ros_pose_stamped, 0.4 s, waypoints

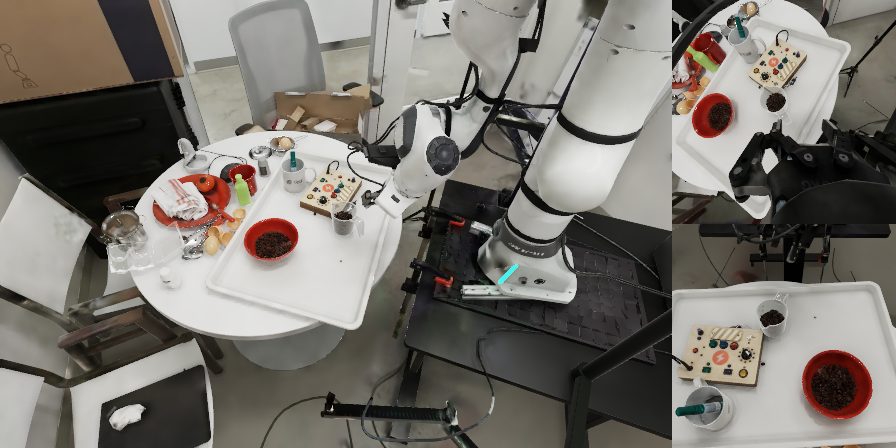R 346 -55 180, 38 -35 -86, -83 -53 -15, 71. Camera 217 620 879, 23 -61 -75, -93 -36 0
pose: {position: {x: 0.3465, y: -0.0550, z: 0.1804}, orientation: {x: 0.837, y: -0.479, z: 0.259, w: 0.060}}
gripper: {position: 0.0710}

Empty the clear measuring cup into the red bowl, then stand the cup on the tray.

pose: {position: {x: 0.3697, y: -0.0465, z: 0.1287}, orientation: {x: 0.925, y: -0.200, z: 0.317, w: 0.063}}
gripper: {position: 0.0656}
